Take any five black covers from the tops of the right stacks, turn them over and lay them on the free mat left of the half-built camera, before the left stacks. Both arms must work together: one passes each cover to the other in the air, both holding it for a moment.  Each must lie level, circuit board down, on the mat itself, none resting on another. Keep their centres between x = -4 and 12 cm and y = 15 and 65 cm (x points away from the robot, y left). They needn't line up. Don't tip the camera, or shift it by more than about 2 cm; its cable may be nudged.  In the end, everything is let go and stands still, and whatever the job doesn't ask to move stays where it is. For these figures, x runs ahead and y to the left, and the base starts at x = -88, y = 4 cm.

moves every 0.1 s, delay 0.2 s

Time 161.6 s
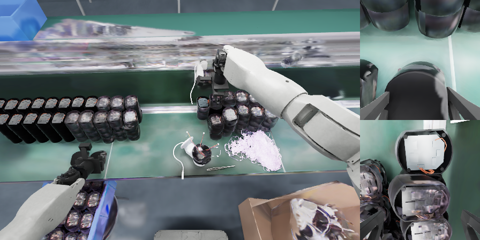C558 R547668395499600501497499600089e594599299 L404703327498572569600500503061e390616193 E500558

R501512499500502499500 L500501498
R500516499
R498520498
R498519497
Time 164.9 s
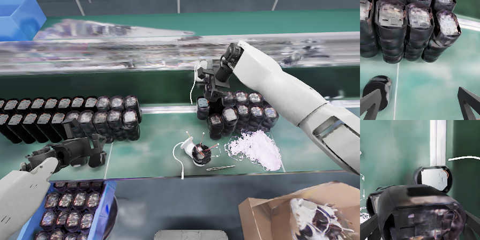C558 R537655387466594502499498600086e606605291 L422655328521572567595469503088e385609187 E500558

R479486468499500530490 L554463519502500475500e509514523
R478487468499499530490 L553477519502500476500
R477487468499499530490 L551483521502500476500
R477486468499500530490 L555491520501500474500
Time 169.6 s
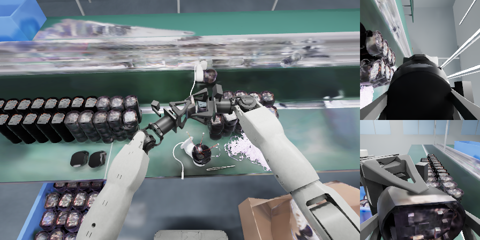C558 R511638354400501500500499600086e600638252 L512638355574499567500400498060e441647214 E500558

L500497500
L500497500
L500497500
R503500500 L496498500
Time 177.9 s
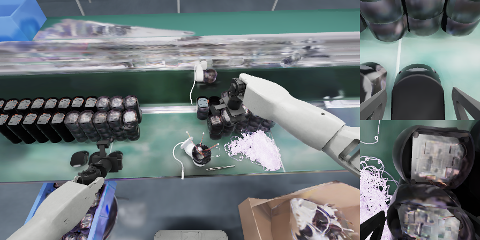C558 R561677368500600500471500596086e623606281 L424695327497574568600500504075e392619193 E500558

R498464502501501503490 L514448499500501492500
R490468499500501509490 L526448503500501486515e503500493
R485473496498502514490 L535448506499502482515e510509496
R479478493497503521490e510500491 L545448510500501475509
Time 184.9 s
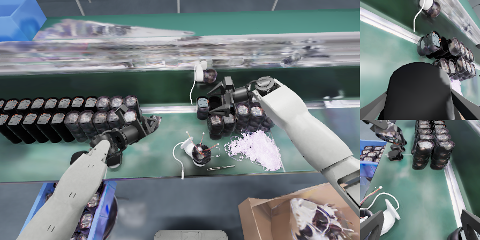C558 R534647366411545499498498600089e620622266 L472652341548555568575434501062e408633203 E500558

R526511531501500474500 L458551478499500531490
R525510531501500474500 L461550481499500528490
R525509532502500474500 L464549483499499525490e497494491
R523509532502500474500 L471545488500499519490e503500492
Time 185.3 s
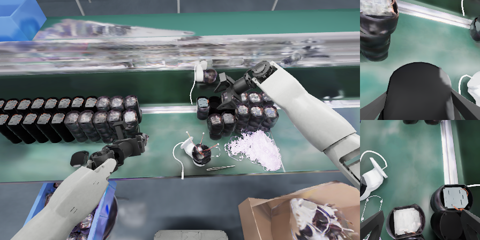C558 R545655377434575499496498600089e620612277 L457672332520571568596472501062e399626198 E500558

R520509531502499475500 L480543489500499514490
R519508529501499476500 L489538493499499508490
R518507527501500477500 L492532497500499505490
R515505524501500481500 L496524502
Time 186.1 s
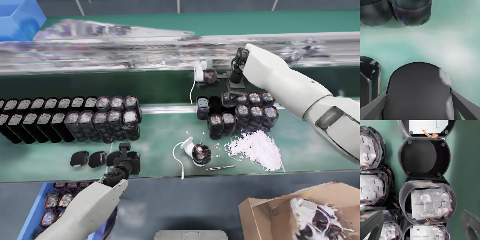C558 R562666396492600501494499600089e606598296 L445703326498575566600501503062e402628196 E500558

R502500505500500497500 L500501502
R500498502 L500499502
R501498501
R502499500
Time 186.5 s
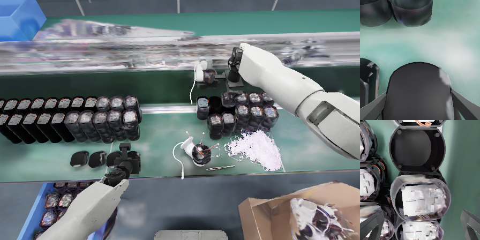C558 R563667398499600501494499600089e602596299 L445704327498574567600500503062e403629197 E500558

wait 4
R500500500 L500499500500500500515
R500502500 L500499500500500500515
R501508500 L500499500500500500513
R500512500500501499500 L500498500
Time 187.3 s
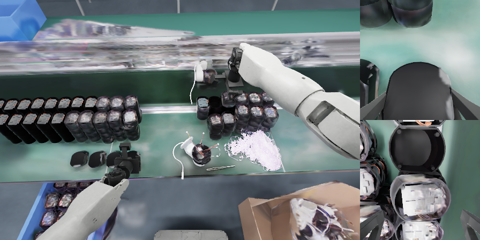C558 R563668398499600501494499600089e602596299 L445704327498574567600500503068e403629197 E500558

R499516499 L500498500
R497519498 L500498500
R497520497
R498519497
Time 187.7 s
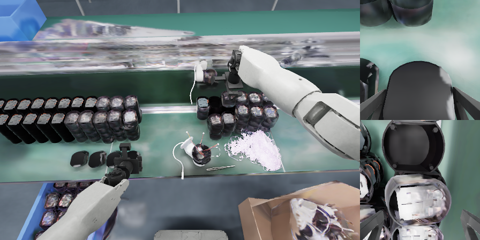C558 R564672399500600502495498600089e600597299 L445704327498574567600500503074e403629197 E500558

R498513497
R499509498
R499505499
hold
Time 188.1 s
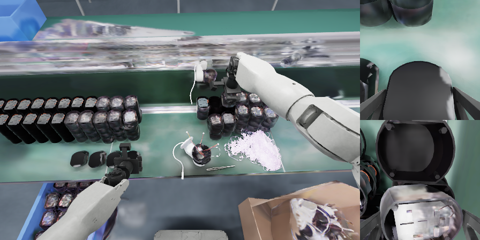C558 R564678398501600501495499600089e597599298 L445704327498574567600500503074e403629197 E500558

R498500500500500501479
R498500500500500501479
R499500499500500500483
R499500500500500500483
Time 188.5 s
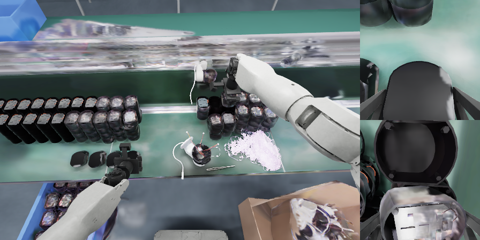C558 R564679398501600501495499600086e597599298 L445704327498574567600500503074e403629197 E500558

R499499500500500501483
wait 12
R500498500 L500495500
R500496500 L500491500
R500489499 L501479499
R499483500 L500468498
R500474501 L498456498
R502469502 L499451497
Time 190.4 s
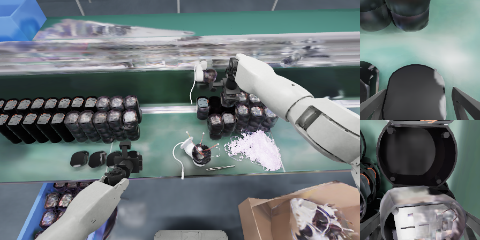C558 R562679398500600501493499600086e598599298 L446699327498574568600500503074e402628196 E500558

R500463502500501501490 L505448498499501496500
R498461502501501503490 L511448500499501492500e497495493
R490464496501501509490 L519447504500501486515e504501495
R485469489500501514490 L526447507500500481515
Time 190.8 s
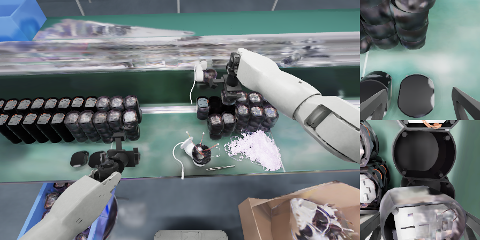C558 R562670396499600500493500600086e603598297 L446679328501574567600496503074e398624195 E500558

R479475480499501521490 L535448509500501476509
R475482473498501525490 L538447512500501473500
R472487468498501527490 L539449516500501471500
R470486467498501528490 L538450519501500471500e515512517
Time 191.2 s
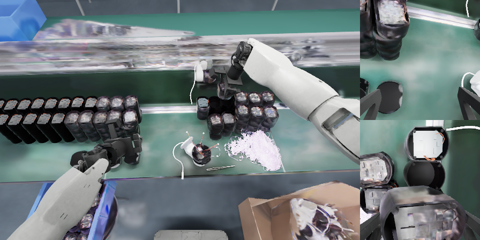C558 R553657392474597501495497600086e611599293 L456659330521571567595469503088e400626195 E500558

R467484466498500530490 L539459519501500471500e515511518
R466485467498500529490 L536467518502501472500
R466486466498500529490 L536478520501500472500
R465485466499500529490 L536489519500499471500
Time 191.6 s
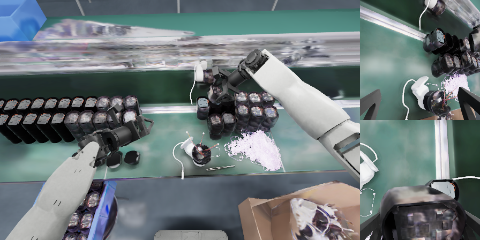C558 R540651381437578501498497600086e617610281 L472641337549556567574433501088e407632200 E500558

R464484466499500530490 L537495519500500471500
R462484465498499530490 L537497519500500471500e535516511
R462484466498499529490 L533498518499500473500e533514511
R464484469499499527490 L530497517500500475500
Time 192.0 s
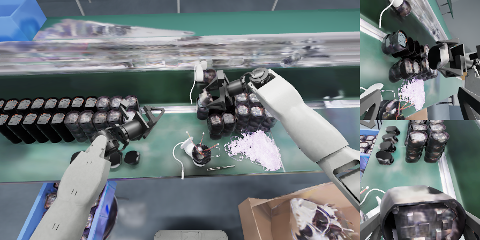C558 R526643367409541501500498600086e615624267 L488637345569527567537407499088e422641205 E500558

R471485475499500523490 L525497515500500480500
R476488479499500519490e476520478 L522498513500500483500
R483488486500499513490 L517497509500500488500
R487489490500499509490 L511498506500500492500
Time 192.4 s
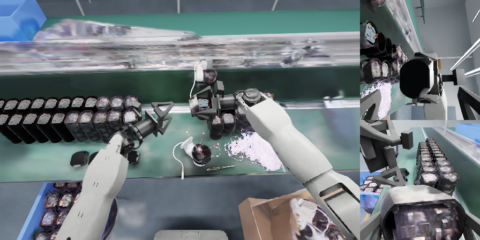C558 R516641358401513501501500600086e609633257 L497637350573508567511401499088e432645208 E500558

R493490495500499505490 L506498503500500496500e501499504
R498492499 L503497501e495497503
R500493501 L500498501
R500493502 L499497501
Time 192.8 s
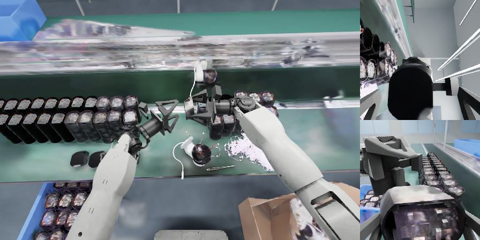C558 R511639354400502500500501600086e604637253 L501637351574500567501400499088e437647209 E500558

R501493502 L499497501
R500494501 L499498501
R500495501 L499498501
R500497500 L499498501
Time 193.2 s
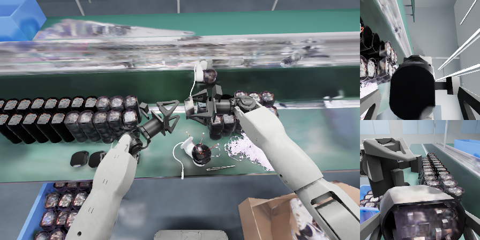C558 R511639354400502500501501600086e604637253 L502637351574500567501400499088e436646209 E500558

R500498500
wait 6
L505499501
L509500502
L517500504
L524501505
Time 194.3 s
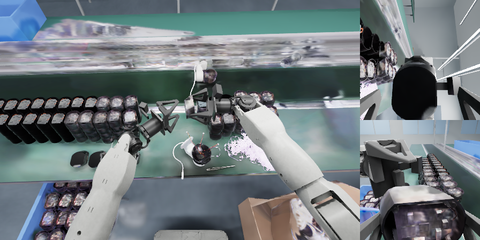C558 R511638354400501500500500600086e604636253 L501637352574500567501400499088e437646210 E500558

L526501505
L522500505
L515500504
L509499503
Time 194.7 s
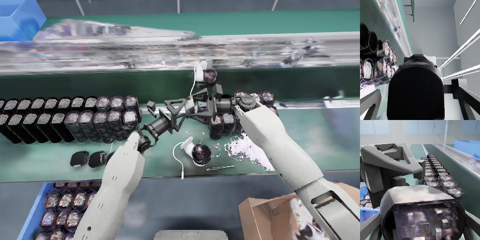C558 R511638354400501500500500600086e604636253 L510638354574500567501400499088e441647213 E500558

L505499501500501500460
L503499500500501500460
L502500499500500500465
L502499499500500500480
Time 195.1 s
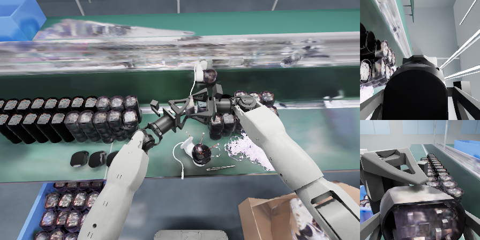C558 R511638354400501500500500600086e604636253 L512638355574500567501400499068e443648214 E500558

L502498498500500500480
L502499498500501500480
L502500499
hold
L502498499
L501499499
R500499500500500500514
R500499500500500500505
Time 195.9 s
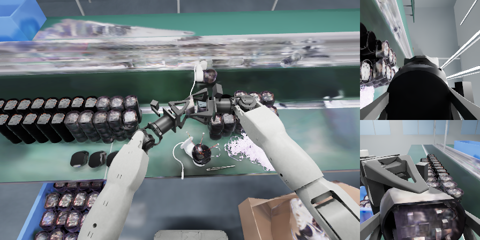C558 R511638354400501500500500600086e604636253 L512638355574500567501400499060e443648214 E500558

L501499499
hold
L498498501
L498498501
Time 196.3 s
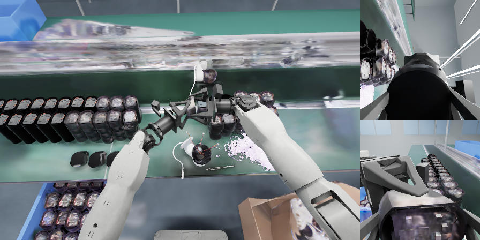C558 R511638354400501500500500600089e604636253 L512638355575500567501400499060e442648214 E500558

L499498501
R502498499 L496498501
R504498499 L493498500
R513499496 L486499499500500502490
R520498494 L479500498500499503490
R529501492 L470502494500499511490
R532503490 L468503489499499517490
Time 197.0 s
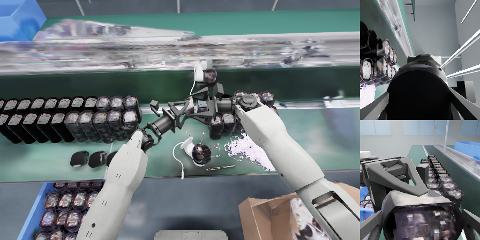C558 R513636354400500500500499600089e606636253 L510638355575501566502400499060e440647214 E500558

R533502489 L467504484500500524490
R532501488 L467504482500500527490
R532501488 L470510479500500530490e466485487
R532501488 L471514479500499532490e470485487
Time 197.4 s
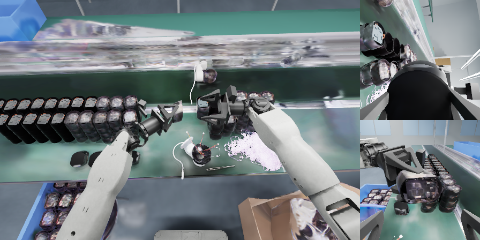C558 R524637351400501500500500600089e613636248 L498641351571521567528404500060e429644211 E500558

R531501489 L473524478500500531490
R530501489 L476530477500501531490
R524501491 L473542477499500532490
R520501491 L472546478500499532490
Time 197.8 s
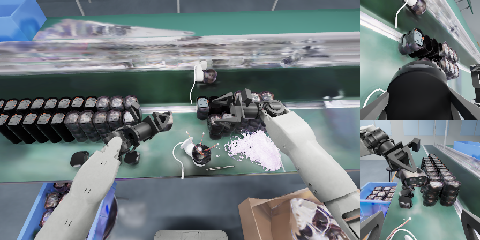C558 R536637348400501501501500600089e620634244 L486648343555549568567426501060e417639207 E500558

R513500494 L474548479500499530490e488491487
R507499495 L474550479499499530490e494494489
R503499497 L477550481499499527490
R502498498 L479549483499500524490
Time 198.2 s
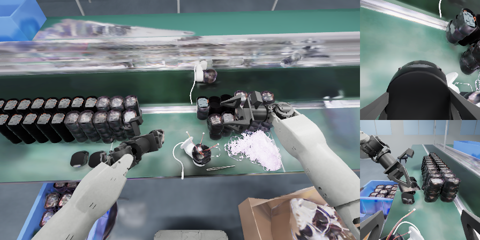C558 R543637346400501501501500600089e624633241 L476667335526569568593463501060e409634203 E500558

R502499498 L481545487500499519490
R502499498 L484541491500499515490e510504493
R502499499 L490535496500499509490e514506494
L497532497500499504490
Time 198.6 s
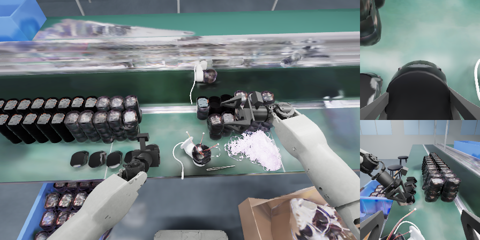C558 R543637345400501500500500600089e624633240 L469687328503574567600494501060e409634200 E500558

L501527498
L499521500
L499513502
L498507505e508503500
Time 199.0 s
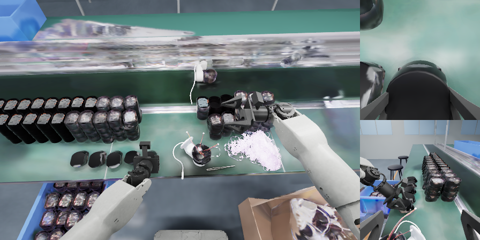C558 R543637345400501500500500600089e624633240 L467701326498575566600501502060e413636199 E500558

L500503504e507503499
L501503501
hold
hold
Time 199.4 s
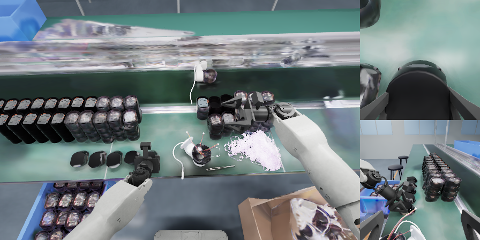C558 R543637345400501500500500600089e624633240 L466703328498574567600501502060e415637199 E500558

hold
hold
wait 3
L499500500500500500518
L499499500500500500518
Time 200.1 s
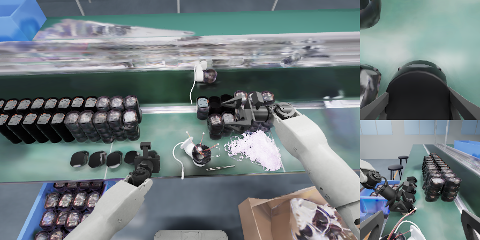C558 R543637345400501500500500600089e624633240 L466703328498574568600501502060e415637199 E500558

L499499500500500500516
L501495500
L501496500
L501497500
